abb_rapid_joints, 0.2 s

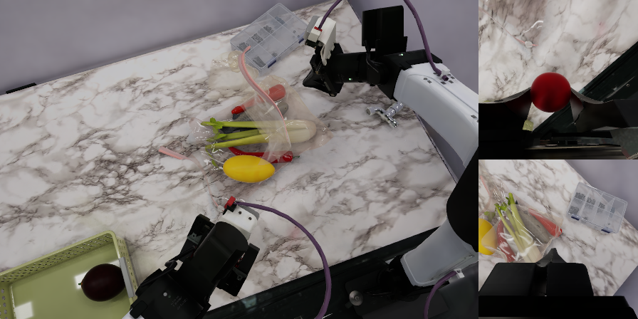R joints -9 107 79 -21 -40 -40, 471 -286 134, 59 56 -58, 70 -71 4, 0. L joints -60 86 55 -30 -5 -10, 176 28 84, 32 -36 -88, -75 -66 0, 78. Camera 143 -10 743, 31 -10 -95, -33 -94 -1
T_ROB_R: MoveAbsJ [-8.9,106.7,78.9,-21.2,-39.7,-39.8], vmax, fine, tool0;
T_ROB_R: g_MoveTo 0.0;
T_ROB_L: MoveAbsJ [-60.2,86.0,54.6,-29.8,-5.2,-9.8], vmax, fine, tool0;
T_ROB_L: g_MoveTo 78.0;

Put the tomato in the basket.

T_ROB_R: MoveAbsJ [-8.3,106.9,78.5,-22.7,-40.5,-38.8], vmax, fine, tool0;
T_ROB_L: MoveAbsJ [-59.0,82.8,54.2,-33.5,-5.3,-10.3], vmax, fine, tool0;
T_ROB_L: g_MoveTo 37.4;
